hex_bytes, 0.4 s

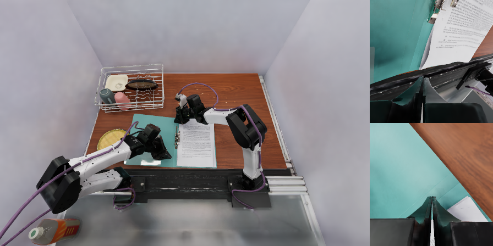R -51 810 465, -77 58 28, 57 41 71, 0. L -78 787 242, 51 84 17, 79 -54 31, 0. Camera 854, 0 88 48, 100 0 0

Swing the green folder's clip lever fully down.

8138047FF8057FC7FAFFA77071197382F7878B1FFF
